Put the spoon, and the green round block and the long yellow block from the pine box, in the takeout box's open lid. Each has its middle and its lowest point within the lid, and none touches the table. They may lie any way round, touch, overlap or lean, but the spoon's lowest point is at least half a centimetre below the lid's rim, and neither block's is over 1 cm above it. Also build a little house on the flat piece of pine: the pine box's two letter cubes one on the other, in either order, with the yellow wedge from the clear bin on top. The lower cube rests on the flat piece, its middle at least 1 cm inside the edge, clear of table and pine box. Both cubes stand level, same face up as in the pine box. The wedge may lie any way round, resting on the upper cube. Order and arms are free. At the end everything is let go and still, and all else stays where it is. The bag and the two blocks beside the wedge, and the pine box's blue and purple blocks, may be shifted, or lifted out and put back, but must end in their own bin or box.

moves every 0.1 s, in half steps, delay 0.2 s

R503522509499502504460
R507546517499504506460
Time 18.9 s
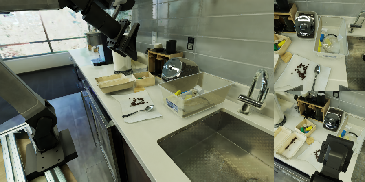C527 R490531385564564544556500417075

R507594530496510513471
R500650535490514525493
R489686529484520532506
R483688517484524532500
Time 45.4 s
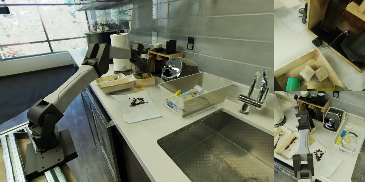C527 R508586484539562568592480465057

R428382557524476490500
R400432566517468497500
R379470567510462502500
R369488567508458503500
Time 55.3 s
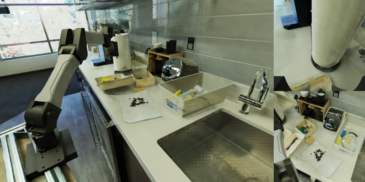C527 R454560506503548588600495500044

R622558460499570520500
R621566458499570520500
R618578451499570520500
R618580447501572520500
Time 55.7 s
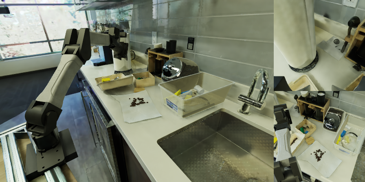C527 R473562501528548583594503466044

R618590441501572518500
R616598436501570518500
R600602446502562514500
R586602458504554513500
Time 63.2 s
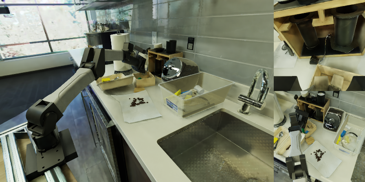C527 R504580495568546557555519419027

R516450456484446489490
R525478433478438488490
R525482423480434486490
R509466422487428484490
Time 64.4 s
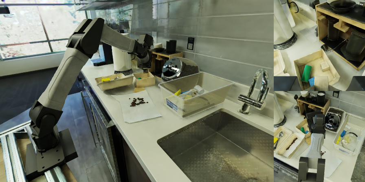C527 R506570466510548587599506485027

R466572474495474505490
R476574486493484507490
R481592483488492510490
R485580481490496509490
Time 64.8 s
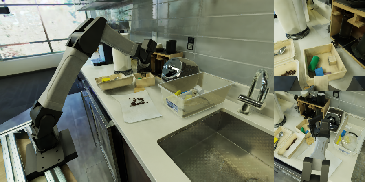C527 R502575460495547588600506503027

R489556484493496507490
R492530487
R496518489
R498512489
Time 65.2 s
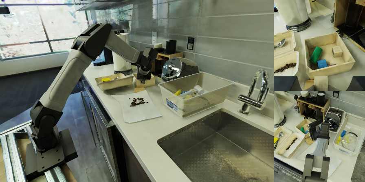C527 R500586459491550586599511504027

R498512489
R498512489
R498512489
R498512489
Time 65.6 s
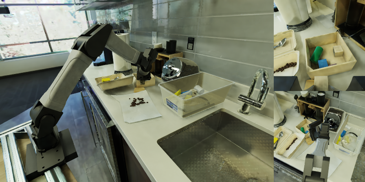C527 R500586459490550586599511505027

R498512489
R497510491
R499506496
hold
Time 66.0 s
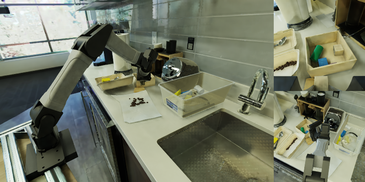C527 R500587458490550586599511505027

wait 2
R495514495498504502490
R492528488497508504490
R492534488495508505490
R495530493495508505490
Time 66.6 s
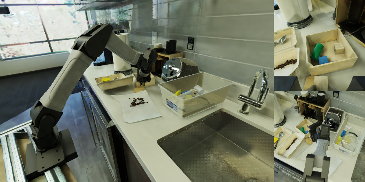C527 R499589457489551585599511505027

R504516501495506503490
R504516501495506503490
R504510501496506501490
R506504503
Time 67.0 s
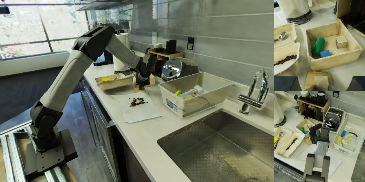C527 R498593456489552585599514504027

R506498503
R506498503
R506498503
R506498503
R506498503
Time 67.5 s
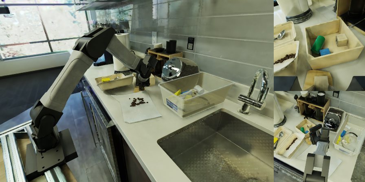C527 R498595456489553584599514504027

R506498503
R506498503
R504498503
R504496503
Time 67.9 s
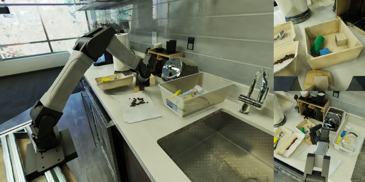C527 R498595456489553584599515503027

R504496503
R506496503
R504496503
R502498502
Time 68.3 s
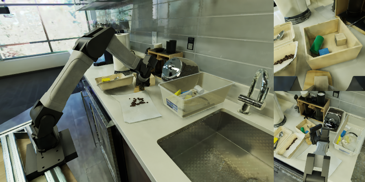C527 R498595456490553584599516502027

R500498502
hold
R500496502
R500494502
R500492502502498500515
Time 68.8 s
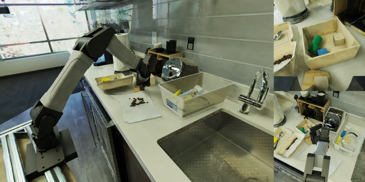C527 R499595456492554584599515500027

R500494502502498500515
R500494502502498500514
R497492504
R497492504
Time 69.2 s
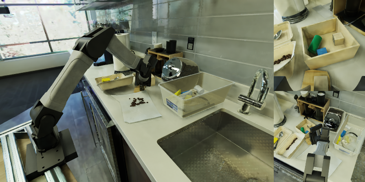C527 R499595455492554584599515500042

R497492504
R497492504
R501474506507496497500
R503456509509498493500
R508412513514498488500
R511368518521498481500
R512346535521504481508
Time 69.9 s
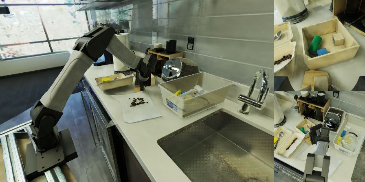C527 R499594456492554584599515500040

R510340548521508483508
R506378570513522496500
R494424584504532511500
R481468600498544526500
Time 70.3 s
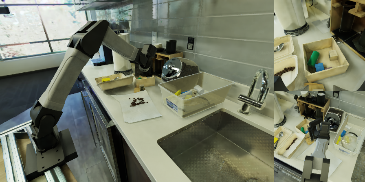C527 R502578461497547588600507499049

R479510612496554536500
R479556602491560541500
R477578589490562545500
R487578565490552537490
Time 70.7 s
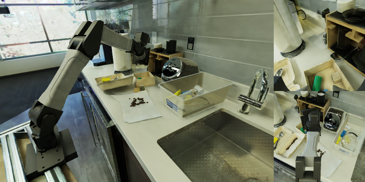C527 R499567479509544589597514483048

R500568547493544527490
R510558526495530517500
R512558510494520511500
R510550502493514507500
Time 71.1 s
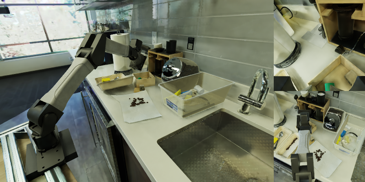C527 R494579491518552584588529463038

R508542499493508505500
R506528499495506503500
R504516501
R504512499
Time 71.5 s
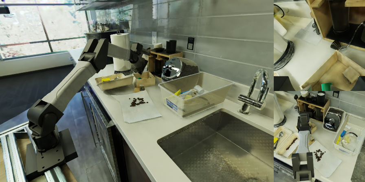C527 R496586491521555581585530457039

R502512498
R502514498
R502516498
R502514498
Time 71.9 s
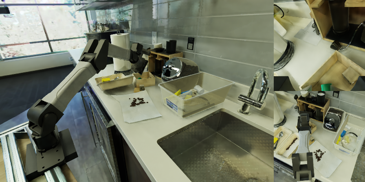C527 R496585492522555581585530457039

R500512498
R500506498
hold
hold
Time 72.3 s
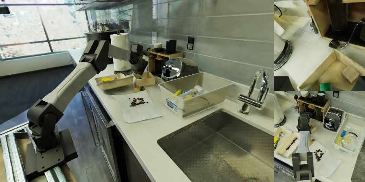C527 R496587491522556580584531455039

hold
R501502504
R503504507
R506508513
R508512515
R506520515498498502500
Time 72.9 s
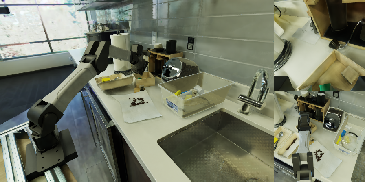C527 R497588492522556580584531455039

R504524511
R501526506498498502500
R500530502
R498526500496498501500
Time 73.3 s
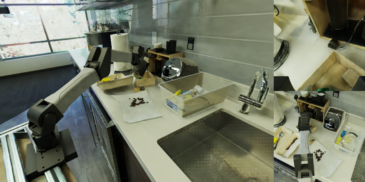C527 R498591494522557579584531454039

R498524500
R500516500
R500514500
R498514500
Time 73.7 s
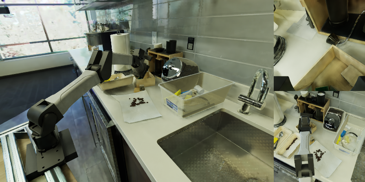C527 R497595494521560578583531454039

R498514498
R497518495
R497520495
R497518495
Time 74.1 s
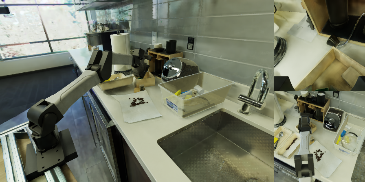C527 R498595494521558578583531454039

R497518495
R497518495
R497514495
R497510495
R497510495
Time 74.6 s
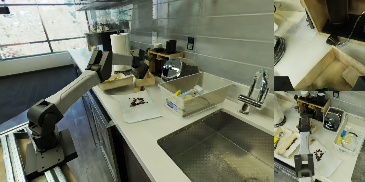C527 R498596494521558578583531454039

R497510495
R497508495
R497508495496500501461
R497508495496500501461
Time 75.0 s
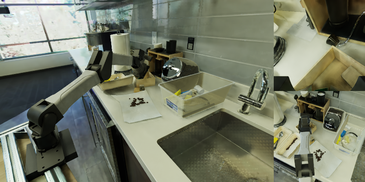C527 R498596494522558578583531454039

R500504498498500502474
R498504498498500502475
R500502500498500500475
R500504500
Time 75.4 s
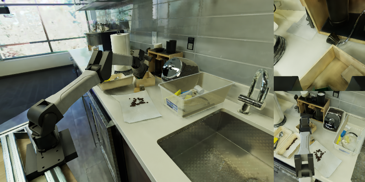C527 R497596494521559578583531454025

hold
hold
hold
hold
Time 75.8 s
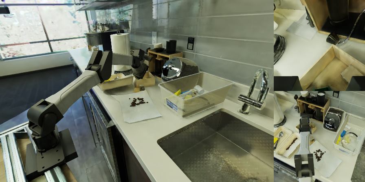C527 R497596493521560578583531454025

hold
R506480503504500499490
R511456504507502497490
R517410507513502492490
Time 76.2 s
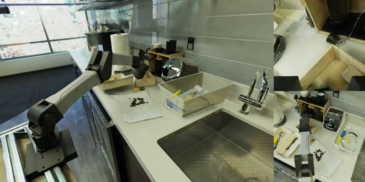C527 R497596494521560578583531454025

R522362512520502487490
R522320514527502484490
R522278516534502481490
R500262526536498480490
R476266534536492480490
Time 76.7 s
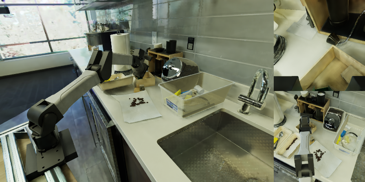C527 R497594494521559578584531454025

R438318540529486485490
R401372548520480489490
R367414553513474494490
R354432550511470496490
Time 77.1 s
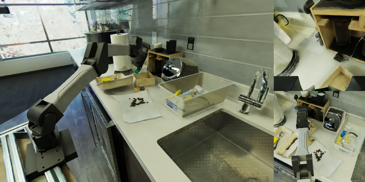C527 R495575497523550584586529459025

R357428545513470496490
R366416538515472496490
R370402535519472495490
R369394533521472495490
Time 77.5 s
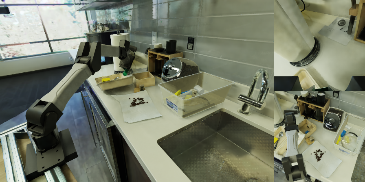C527 R471582504509555583591529471025

R384410525517474497490
R401430520514478500490
R443448513512486502490
R477464506510492502490
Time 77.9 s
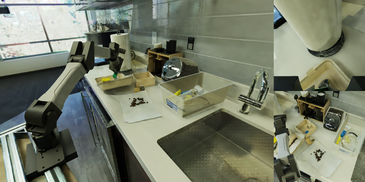C527 R450586507498557582594528483025

R495462507510496502490
R503466505510498502490
R503462507510498502490
R501462504510498502490
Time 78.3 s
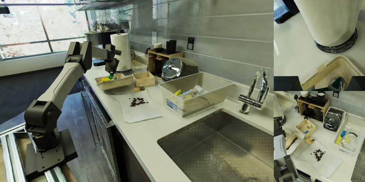C527 R444588508494558582595529486025

R503460505510498502490
R501460504508498501490
R503456507510498502490
R503456507510498502490
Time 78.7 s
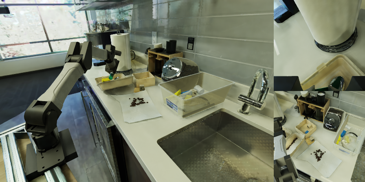C527 R444589508494558581595529486025

R503456507510498502490
R503460505508498501490
R505460505508500501490
R507462505506500499490
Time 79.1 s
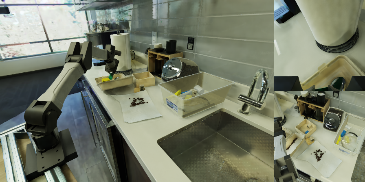C527 R443589508493557582595529488025

R505464505506502499490
R503466505
R499474504
R500488502
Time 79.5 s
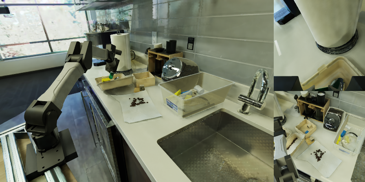C527 R444586508493556583595530488025

hold
R498514498
R498514498
R498512498
